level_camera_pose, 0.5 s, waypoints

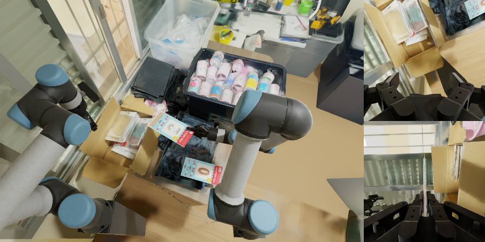R 43 1026 533, -97 2 23, 2 100 -2, 5. L -387 742 420, -2 100 1, 73 2 -68, 85. Camera 1362, 0 87 50, 100 0 0
R511756383403502523502600498005 L403686355498600501573502432085

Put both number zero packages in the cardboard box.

R474754408415489552482598491000
